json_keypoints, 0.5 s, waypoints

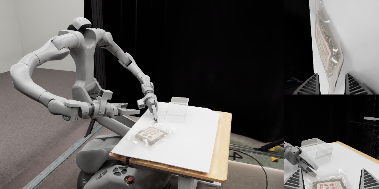R 433 -279 213, 51 82 -24, 85 -53 -1, 99. L 496 -20 34, 46 -82 -35, -5 36 -93, 46. Camera 896 -1407 737, -32 88 -34, 94 34 0
{"right": {"points": [371.5, -377.5, 242.6, 382.7, -247.2, 213.9, 483.6, -310.4, 213.0]}, "left": {"points": [440.4, 78.4, 75.7, 493.7, -7.8, 3.7, 497.3, -31.6, 64.7]}}

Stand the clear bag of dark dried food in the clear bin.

{"right": {"points": [371.9, -377.5, 242.7, 382.6, -246.9, 214.1, 484.1, -310.4, 212.9]}, "left": {"points": [455.7, 54.5, 77.2, 510.1, -39.9, 25.8, 511.3, -47.5, 45.4]}}
